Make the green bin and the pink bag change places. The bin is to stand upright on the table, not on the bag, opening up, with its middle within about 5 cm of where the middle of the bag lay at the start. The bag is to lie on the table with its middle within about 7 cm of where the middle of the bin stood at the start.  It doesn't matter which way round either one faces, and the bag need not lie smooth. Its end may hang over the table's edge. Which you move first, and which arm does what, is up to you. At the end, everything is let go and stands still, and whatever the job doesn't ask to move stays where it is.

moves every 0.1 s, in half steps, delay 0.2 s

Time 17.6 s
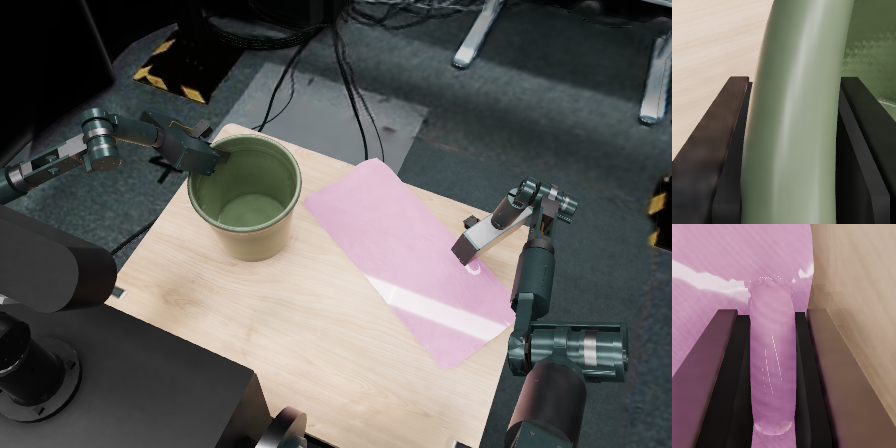C558 R574783410490599513581500559009e564687319 L444741442555574537567487427013e331716379

hold
L499504498
L499504498
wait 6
R499500498500500500537 L499504498503502503536
R499500498500500500537 L499502498503502503536
R502502499500500500519 L499500498500500500520
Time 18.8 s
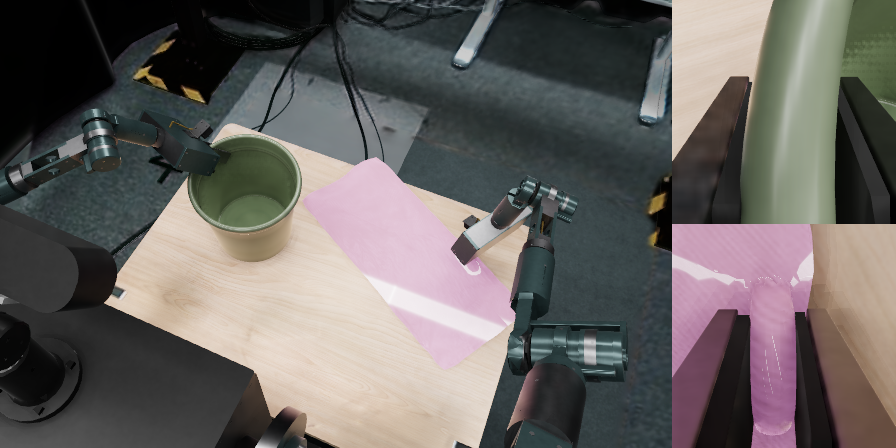C558 R574782410490599514580500560025e564687319 L443742442554575538566490426028e331716379

hold
hold
hold
R500478500 L500482500
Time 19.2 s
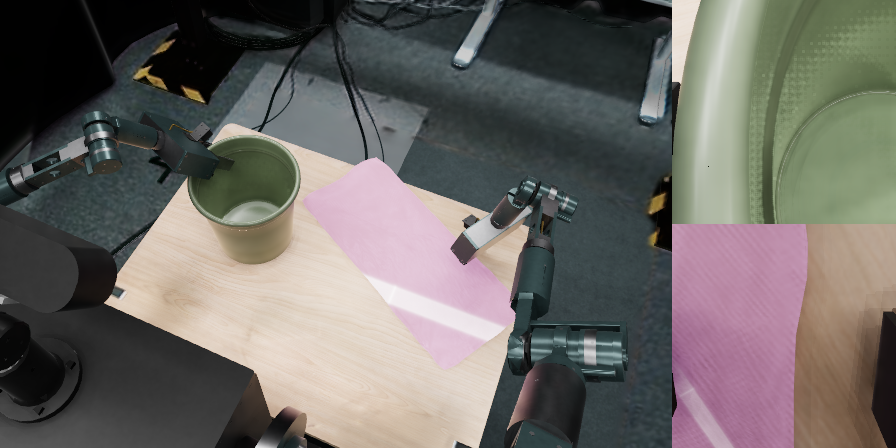C558 R574782410489599514580500559045e565687318 L443743442554576538566490426047e331716379

R500456500 L499466498
R501434502 L497442499
R503416501 L497424499
R504428500 L480426510
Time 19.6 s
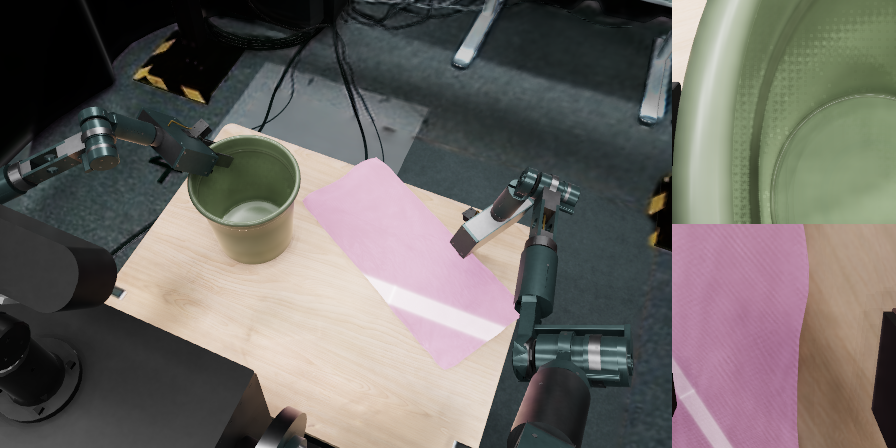C558 R572773411489598514580501560045e567688317 L443736440554576537566489426047e331714381

R504444500 L465434521
R502472499 L460458525
R501492502 L462478524
L477490514
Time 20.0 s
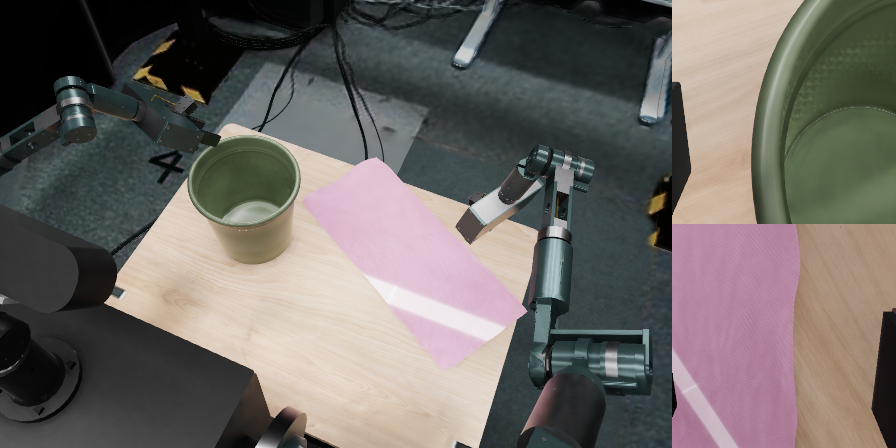C558 R573761411489598514580500560045e571688315 L437722443554575537566489426048e330710386

L495496504
L500500500
hold
hold
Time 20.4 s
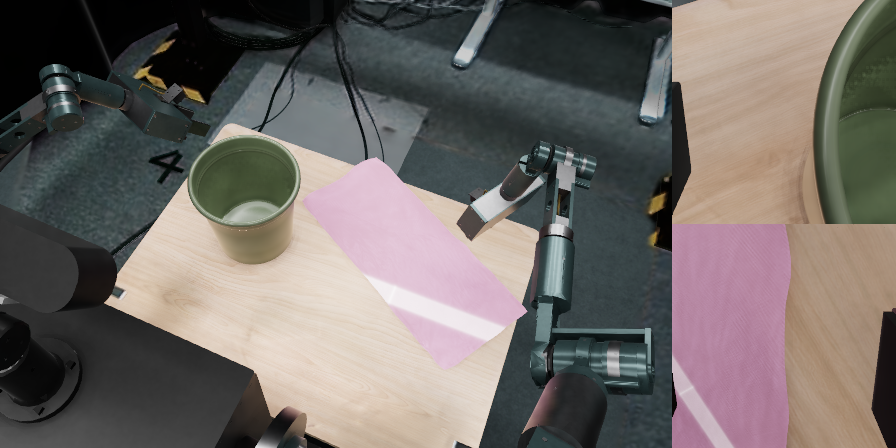C558 R573760411489598514580500560045e571687315 L434721446554575538567489426048e327708386

hold
hold
hold
hold
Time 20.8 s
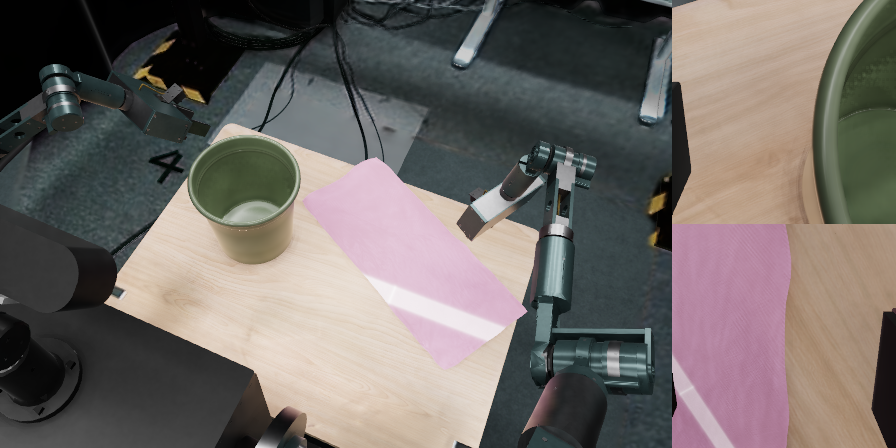C558 R573760411489598514580500560045e571687315 L434721446554575538567489426048e327708386

hold
hold
hold
hold
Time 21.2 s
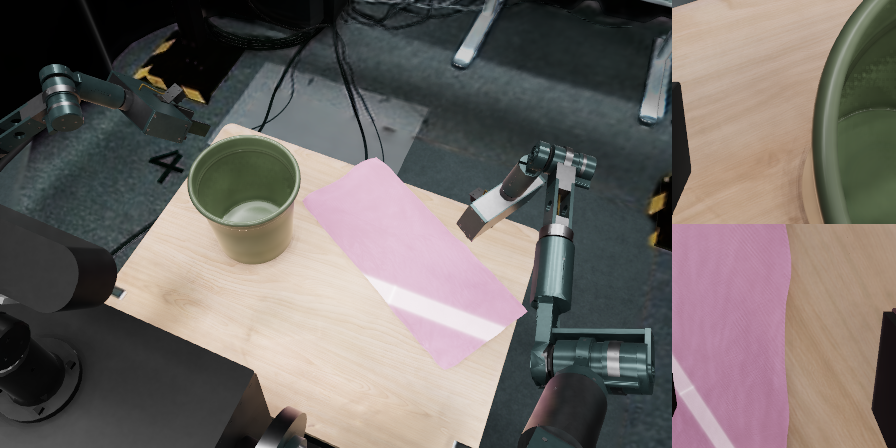C558 R573760411489598514580500560045e571687315 L434721446554575538567489426048e327708386

hold
hold
hold
hold
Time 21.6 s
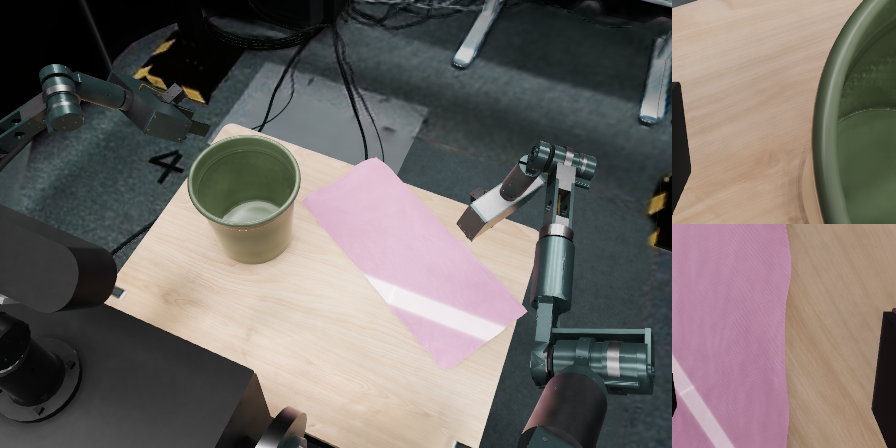C558 R573760411489598514580500560045e571687315 L434721446554575538567489426048e327708386

done
